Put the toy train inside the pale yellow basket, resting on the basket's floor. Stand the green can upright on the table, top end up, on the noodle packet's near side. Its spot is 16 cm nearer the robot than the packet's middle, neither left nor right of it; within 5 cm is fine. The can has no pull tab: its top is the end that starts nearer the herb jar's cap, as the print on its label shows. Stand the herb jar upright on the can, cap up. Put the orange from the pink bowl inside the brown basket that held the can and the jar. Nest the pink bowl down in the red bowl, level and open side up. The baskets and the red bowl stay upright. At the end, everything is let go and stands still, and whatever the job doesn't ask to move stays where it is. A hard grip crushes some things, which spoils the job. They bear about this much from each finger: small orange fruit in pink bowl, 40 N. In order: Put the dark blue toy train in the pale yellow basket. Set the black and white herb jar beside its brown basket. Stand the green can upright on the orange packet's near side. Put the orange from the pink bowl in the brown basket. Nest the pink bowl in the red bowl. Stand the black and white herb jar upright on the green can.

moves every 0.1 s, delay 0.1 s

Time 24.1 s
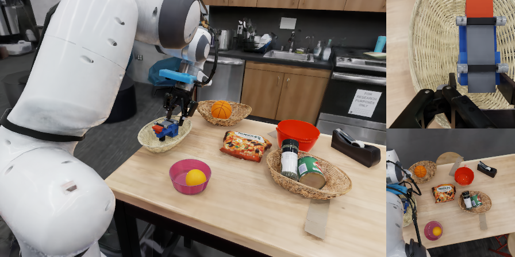C529 R488608447469586460417497556067e482505366

R497493495497502498516
R497491497498501498506
R498491499
R500492500
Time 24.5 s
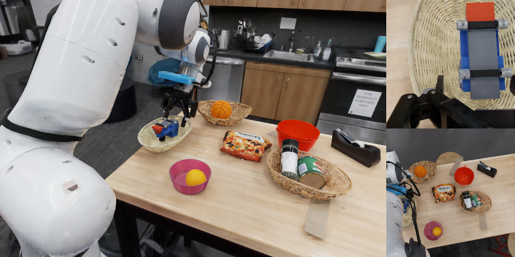C529 R487608446470585458418499557082e481505366

R501494500
R501497500
hold
hold
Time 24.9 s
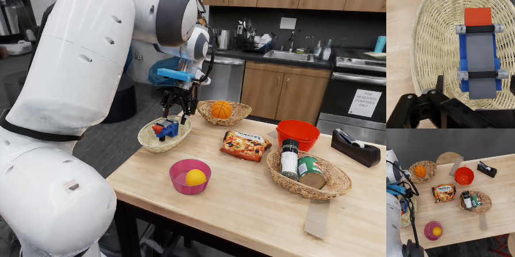C529 R488605446471586458418500557082e480504366

R500502499
R499502500
R499502500
R499502500
R499502500
R500502500
R500502500
R500502500
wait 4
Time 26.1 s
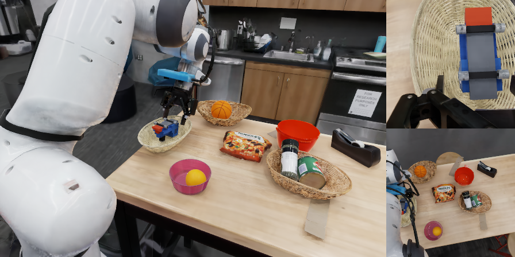C529 R488606446470586458418500558082e481505366

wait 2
R503492504
R506483508
R512471513
R518461517
R531459511500498500484
R543463504500496500484
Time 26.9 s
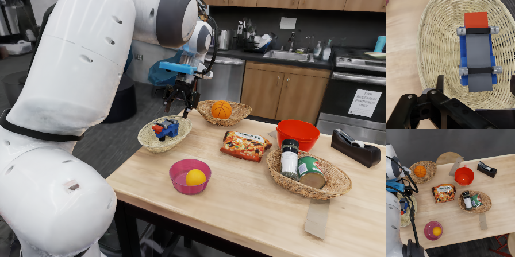C529 R491596448470586458418500557078e481505366

R550474495500495500487
R553483489500495500500
R551489486499495500500
R549492484499495500500
